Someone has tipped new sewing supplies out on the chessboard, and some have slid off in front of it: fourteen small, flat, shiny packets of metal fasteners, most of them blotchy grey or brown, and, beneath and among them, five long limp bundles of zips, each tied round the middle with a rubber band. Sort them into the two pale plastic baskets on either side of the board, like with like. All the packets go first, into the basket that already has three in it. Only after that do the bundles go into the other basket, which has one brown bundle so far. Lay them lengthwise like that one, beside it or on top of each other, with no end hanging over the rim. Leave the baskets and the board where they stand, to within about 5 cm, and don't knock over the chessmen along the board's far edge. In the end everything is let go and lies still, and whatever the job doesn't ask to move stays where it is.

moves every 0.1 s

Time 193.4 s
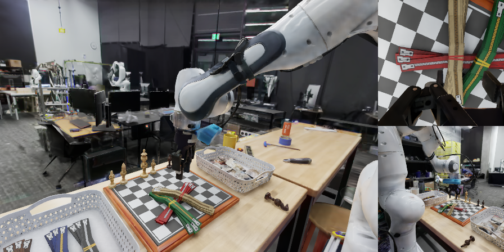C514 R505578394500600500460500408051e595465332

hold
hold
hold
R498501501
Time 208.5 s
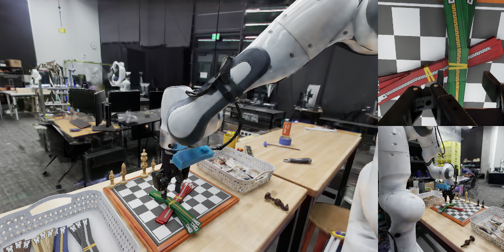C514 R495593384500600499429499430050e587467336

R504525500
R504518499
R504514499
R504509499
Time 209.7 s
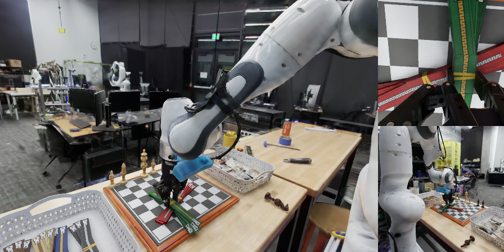C514 R496599384500600500430500429027e583468339

R503498499500501500473
R503498499500501500473
R502498499500501500473
R502498500
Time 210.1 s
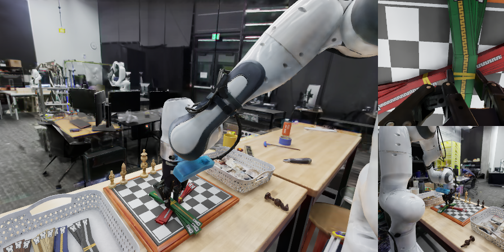C514 R496599384500600500430500429027e584468338

R500498500
R500498500
R499498501
hold
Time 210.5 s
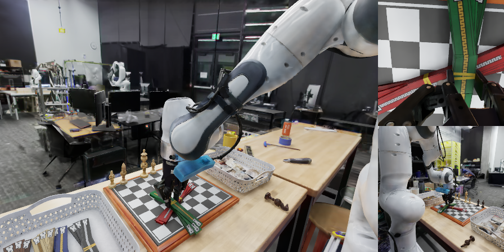C514 R496599384500600500429500429027e584468338

hold
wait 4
R499484500
R499468500
R499441499
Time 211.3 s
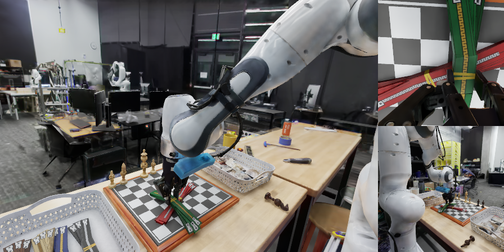C514 R496595384500600501429501429027e586467336

R499418497
R486409487
R473410476499500500490
R451436459498501500490
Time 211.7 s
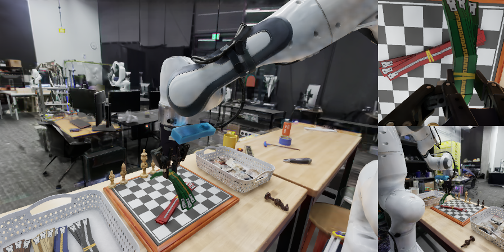C514 R492569382499600503428501430027e594465329

R433462447498502499490
R421487441497502498490
R414502441496502497490
R411509446497502496490
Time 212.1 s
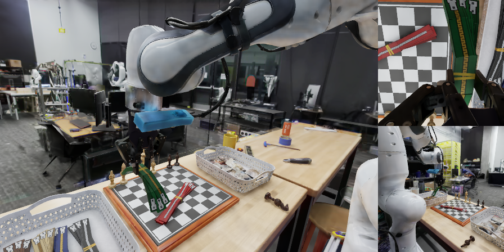C514 R473560363497600503427500432027e588467330

R409511449497503496490
R411523452497503496490
R414535453497502497490
R432557466498501497490
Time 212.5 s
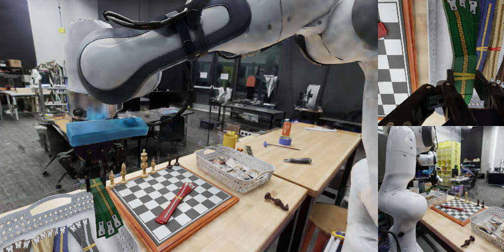C514 R451565347497600502425499434027e571473336

R450575477498501497490
R467580490498501497490
R477578497
R484566501
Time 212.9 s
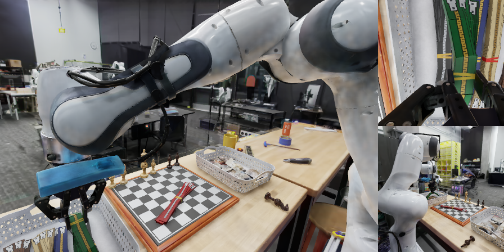C514 R443587342500600500425500434027e557482340

R487556501
R490543500
R492534499
R493523499502499501524
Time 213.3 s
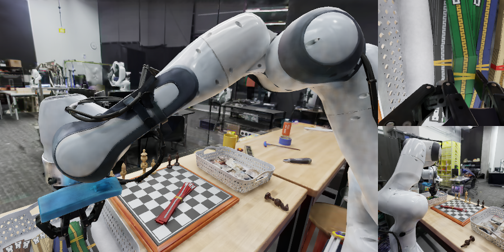C514 R442598343501600499424500435027e552486342

R494515499502499501524
R495511499502499500524
R496510499501499500517
R497510499501500500508
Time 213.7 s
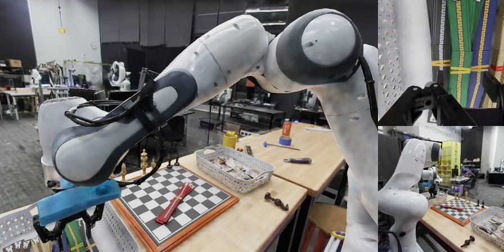C514 R441599343500600499425499434051e552487342

R497510499
R497509499
R497507499
R498505500
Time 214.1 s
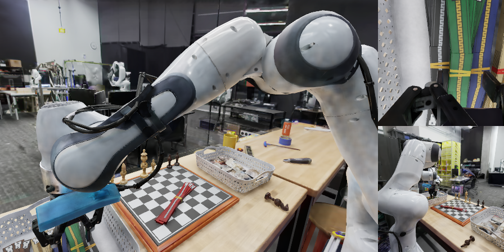C514 R441601342500600500425500434050e551488342

R498501501
R498499501
R498498501
R498498500
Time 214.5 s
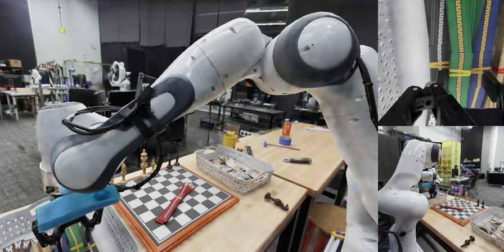C514 R441602343500600500425500434050e551488342

hold
hold
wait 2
R501486499
R501471499
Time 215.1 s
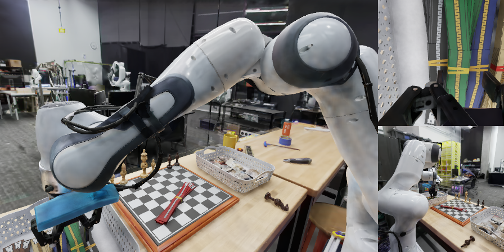C514 R439601343499600500425499434050e551487342

R513451508500505499500
R528435517500511499500
R550441532499521499500
R569453545499530499500
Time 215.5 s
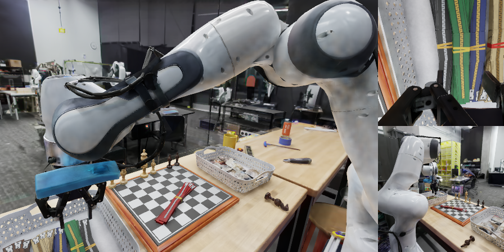C514 R442586349498600501417499445050e557482341

R585475553499537498500
R594490554499541498500
R595498552498544499500
R592500550499545501500
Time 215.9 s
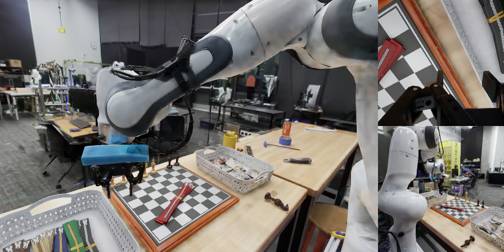C514 R463582369502600501401502483050e571474340

R589500549499545502500
R587499547499544502500
R582498543499538502500
R577498539500533503500
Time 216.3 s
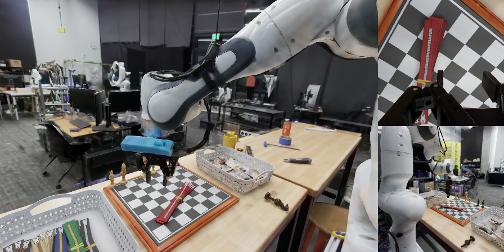C514 R486582387503600501403502526050e582469338

R562499529500523503500
R550499519499515503500
R532499506499508503500
R519499497499504503500
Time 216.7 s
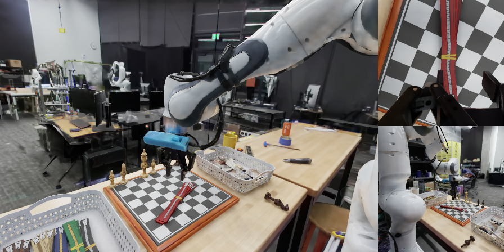C514 R498582397502600501408502540050e588467337

R512500493499502503500
R509500492
R508500492
R508499493
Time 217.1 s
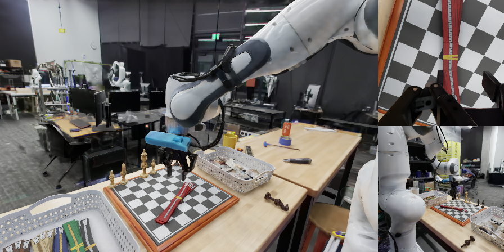C514 R499582396501600500409501541050e589467336

R508499494
R506498496
R504499498
hold
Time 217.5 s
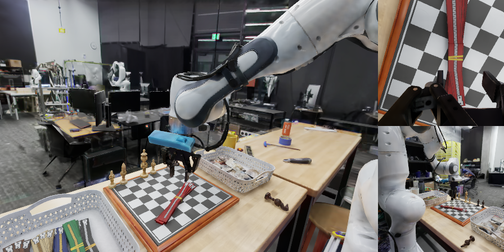C514 R501582395500600500410500543050e592466335

hold
R498501500
R498501501
R498501501
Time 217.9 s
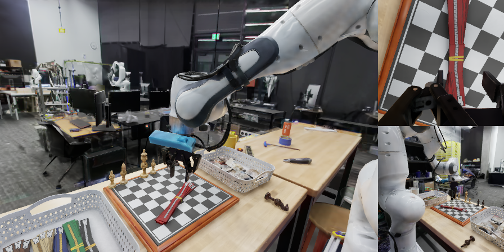C514 R501582394500600500409500542050e592466334

R498501501
R498501501
R498501501
R498501501
R498501501
R498501501
R498501501
R498501501
R498500501
R498500501
R498499501
hold
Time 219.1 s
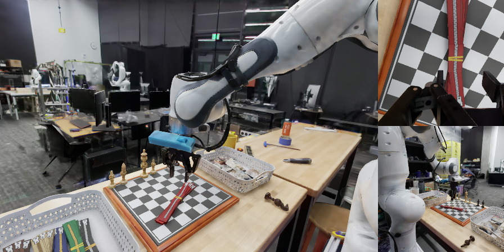C514 R501582395500600500409500542050e591466335

hold
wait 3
R501512500
R500523500500499499500
R500533500
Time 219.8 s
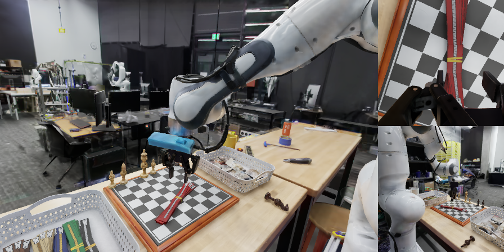C514 R500585395500600500409500541050e590467336

R501540500
R502540500
R504537500
R504529501
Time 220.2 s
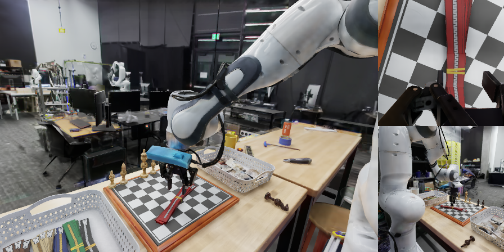C514 R499596395500600498409501541050e584468340

R505524501
R505517501
R506513501
R506508501503498500500
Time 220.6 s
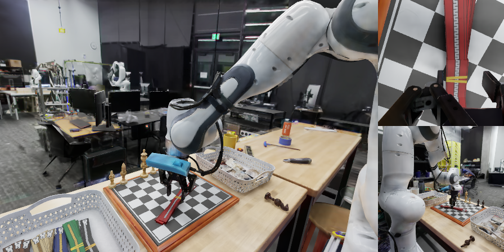C514 R499601395500600498409501541050e582470343

R506505501503498500500
R507502501
R507501500
R507501500502499500460
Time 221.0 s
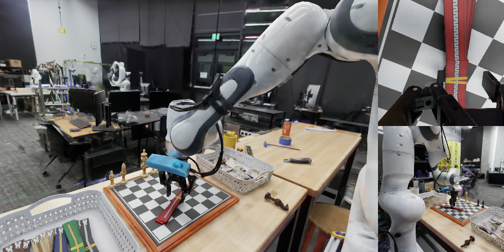C514 R499602395500600498409500541049e581470343

R507501500502499500460
R507501500502499499460
R505499500502499500462
R503497500501500500470
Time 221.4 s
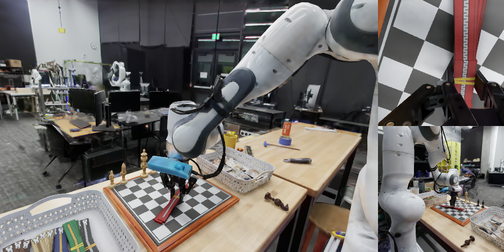C514 R500603395500600500408500539027e581470343

R503497499500501500473
R502497499500501500473
R502497500500501500473
R501498500
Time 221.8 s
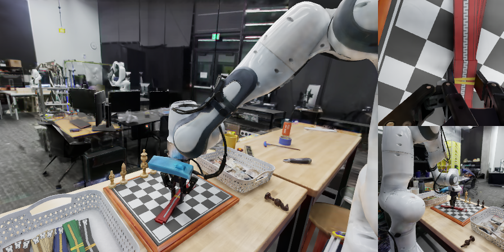C514 R500602395500600500408500539027e582470342

hold
hold
hold
hold
hold
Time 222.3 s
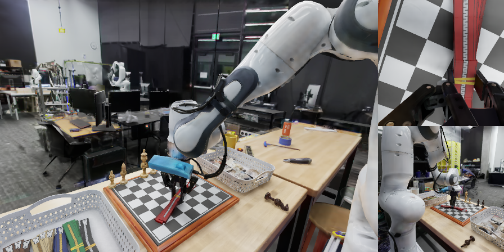C514 R501602395500600500408500540027e583469342

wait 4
R500484499
R500468499
R500439499500499500490
R498415499500498500490
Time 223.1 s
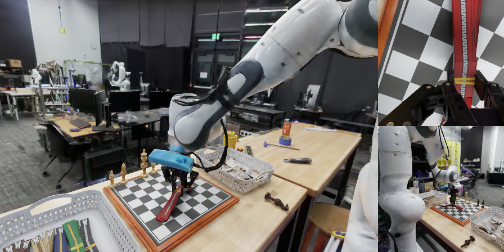C514 R501594395501600501408500540027e586468339

R488403490500488500490
R478401480499478500490
R456426460498468500490
R438451446497461500490
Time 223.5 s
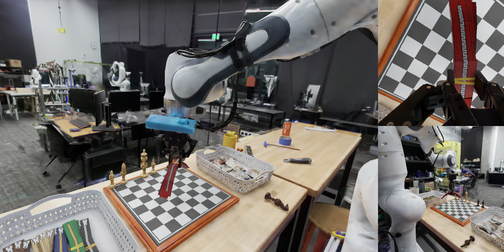C514 R495566390500600503402499521027e594465331

R425479437497456499490
R418496434497454499490
R414505436496453498490
R413508439496453497490
